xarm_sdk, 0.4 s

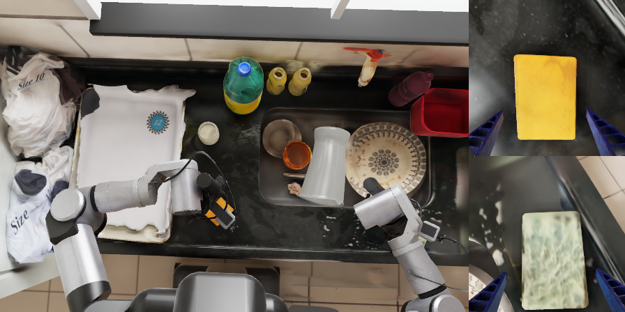R 216 -542 191, -23 -57 -79, -92 39 -1, 93. L 269 28 196, -16 -19 -97, -75 66 0, 90. Camera 262 -44 1442, 12 1 -99, 4 -100 0
right.set_servo_cartesian([215.5, -542.1, 190.8, -179.3, -37.8, -113.3])
right.set_gripper_position(769)
left.set_servo_cartesian([269.4, 28.2, 196.4, -179.9, -14.6, -131.0])
left.set_gripper_position(742)

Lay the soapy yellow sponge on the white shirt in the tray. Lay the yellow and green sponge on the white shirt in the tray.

right.set_servo_cartesian([204.8, -560.9, 165.0, -180.0, -38.0, -113.1])
right.set_gripper_position(439)
left.set_servo_cartesian([263.6, 22.6, 168.0, -180.0, -14.9, -130.9])
left.set_gripper_position(411)
